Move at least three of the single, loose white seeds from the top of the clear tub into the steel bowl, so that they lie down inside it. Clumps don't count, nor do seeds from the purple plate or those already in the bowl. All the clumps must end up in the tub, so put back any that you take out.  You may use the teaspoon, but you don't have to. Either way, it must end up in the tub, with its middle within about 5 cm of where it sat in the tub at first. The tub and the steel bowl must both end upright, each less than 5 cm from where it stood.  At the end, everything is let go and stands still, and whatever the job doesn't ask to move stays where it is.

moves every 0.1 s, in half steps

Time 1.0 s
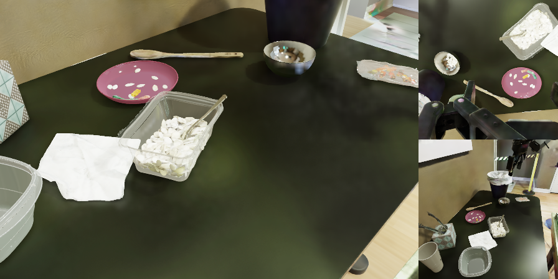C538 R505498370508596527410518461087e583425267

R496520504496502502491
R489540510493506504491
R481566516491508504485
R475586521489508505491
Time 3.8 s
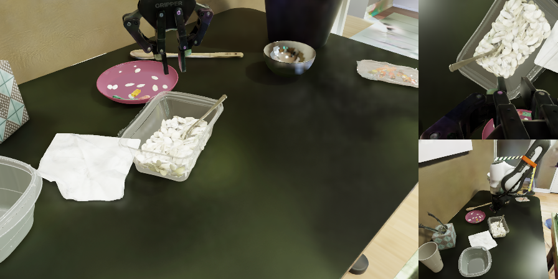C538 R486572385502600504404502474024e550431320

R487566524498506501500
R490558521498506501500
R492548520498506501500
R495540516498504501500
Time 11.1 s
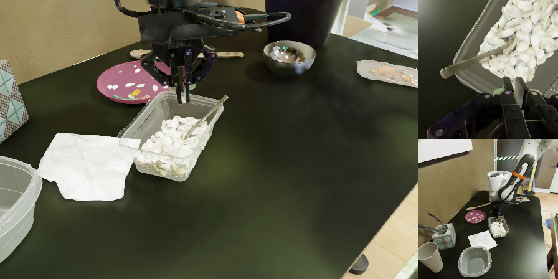C538 R488590392502600501402502478011e544441333

R561438561505498506490
R543462541503496505490
R539472548504496504490
R536476556507496505490
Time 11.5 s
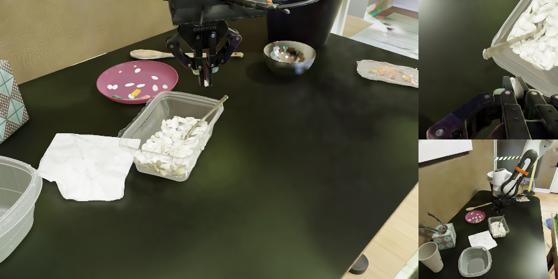C538 R499585399502600503402502478011e549438332

R544474570511496508490
R531474558508496507490
R536476565508496507490
R538476568511494508490
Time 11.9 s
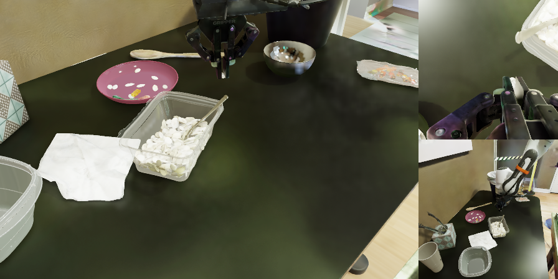C538 R506585406501600506402502479011e552438334

R545478578512494507490
R532480565510496506490
R535482567510496506490
R535484574511494508490
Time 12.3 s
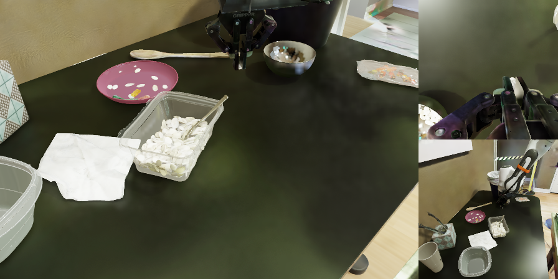C538 R516584414500600510402502479011e555438335

R544484585512494507490
R532486573510494506490
R533488580512496505490
R533488584512496505490
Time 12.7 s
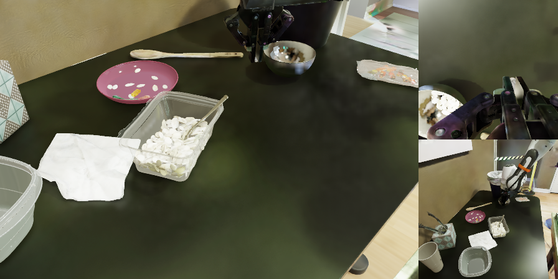C538 R524584421499599514402502479011e558439337

R540488594512494507490
R528488580510494506490
R535488583510496506490
R535488588512496505490
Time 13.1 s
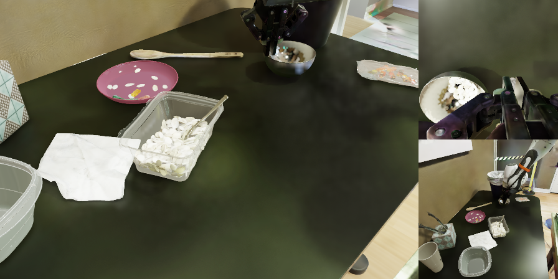C538 R531584428498599516402502479011e561440340

R541488596512496507490
R529488582512496505490
R533490584510496506490
R536492587508496507490
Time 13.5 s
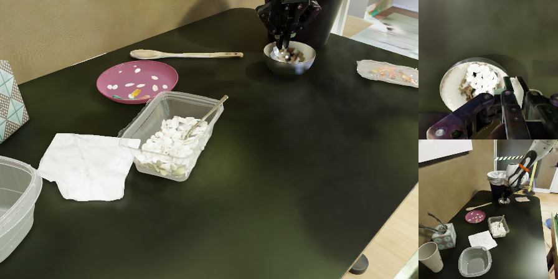C538 R540584437498598520402502479011e564443343

R543492597508496507490
R530492583508496507490
R522516576505496506490
R515538571504496507490
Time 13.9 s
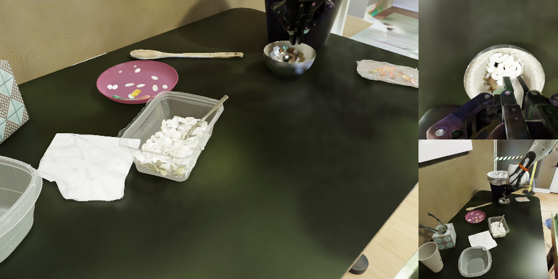C538 R548586444498598522402503479011e567446347

R510554571504496507490
R502560564504496507490
R496556555505496506490
R488548548505496506490
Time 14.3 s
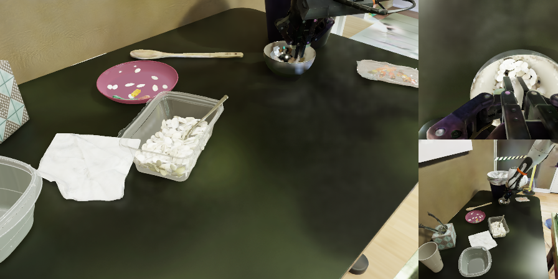C538 R551595447497598520402502478011e569453353

R486532543507496505490
R487520542507498505490
R491512540507498505490
R493508539506498504490
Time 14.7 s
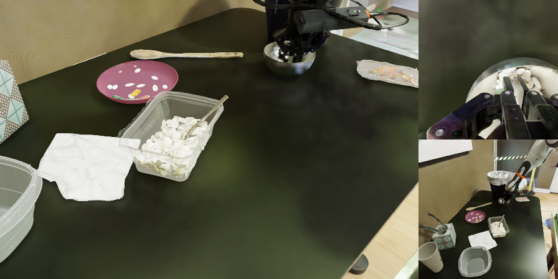C538 R550602448496598521402501478011e568458356

R492502538506498504490
R492502538506498504490
R492502538506498504490
R494500537506496504490
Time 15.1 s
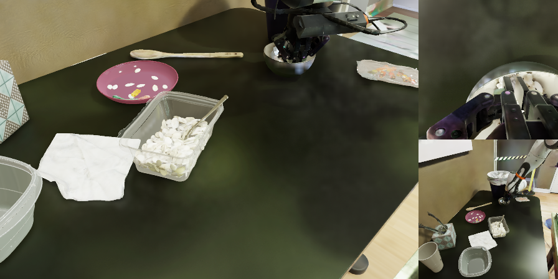C538 R550604448496598520402501478011e568459358

R494500537506496504490
R494496537506498504490
R494496537508498503490
R494492537508498503490
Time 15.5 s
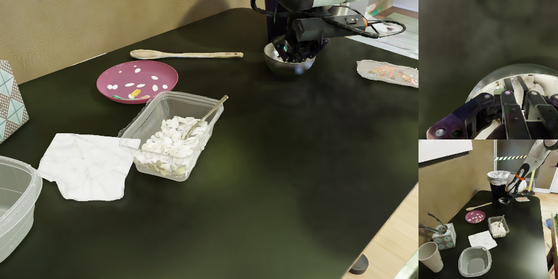C538 R550605448496598521402501478011e568460358

R495490536506498504490
R494490534505498502490
R494488534505498502490
R495490529
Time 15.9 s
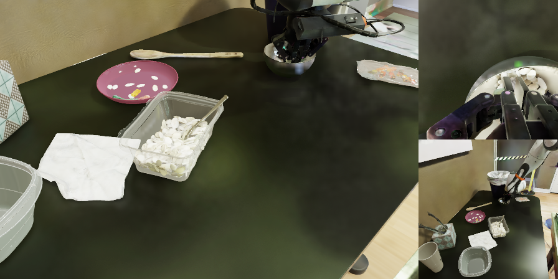C538 R550605451496597522403501477011e568461359

R495494521
R495498509
R495502503
R496502497
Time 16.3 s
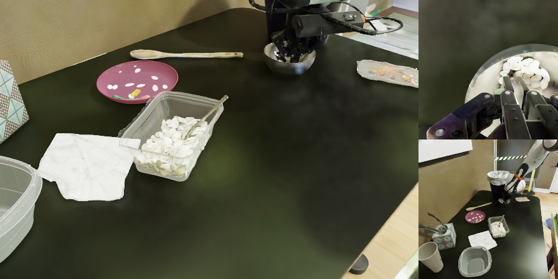C538 R549604453495597523403501477011e568462359

R496500497
R498498496
hold
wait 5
R501498497500500500514
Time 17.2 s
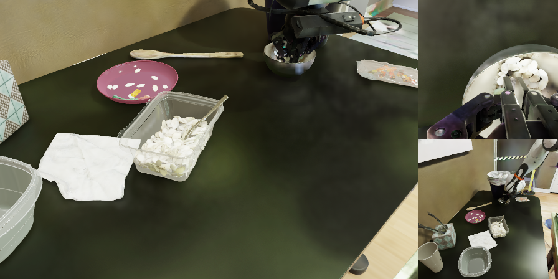C538 R549604453495597523403500477011e568462359

R501498497500500500509
R501498497500500500509
hold
hold
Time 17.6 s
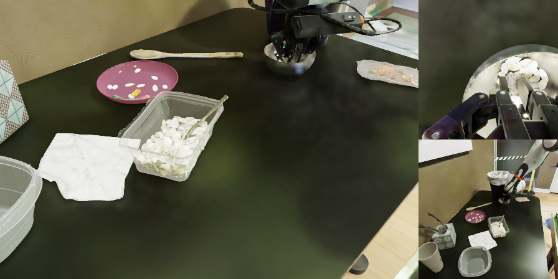C538 R549604453495597523403500477019e568461359

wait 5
R501478497
R501458497
R500424496
R500396491496500500500
R484386463490502498500
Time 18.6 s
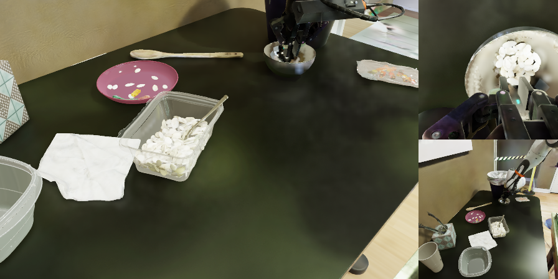C538 R548597454494597525403500477019e569457356

R468384435487502497500
R453418414487502497500
R445452402487504497500
R443482399489504496500
